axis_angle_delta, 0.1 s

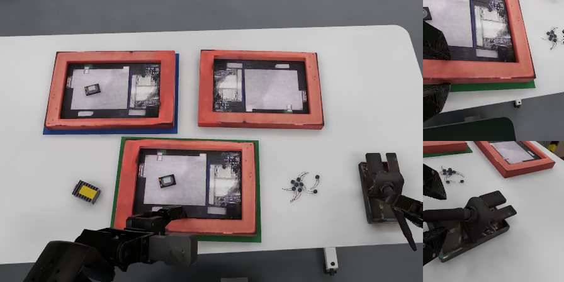R 346 -405 72, 50 41 -76, -30 -74 -60, 42. L 312 42 26, 29 -44 -85, -94 3 -34, 35. Camera 161 -5 859, 39 -2 -92, -1 -100 2

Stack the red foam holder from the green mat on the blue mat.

right position: 0.0 0.0 0.0; gripper: 4.2
left position: 0.1 -0.1 0.2; rotation: 0.07 -1.00 0.02 0.2; gripper: 0.0
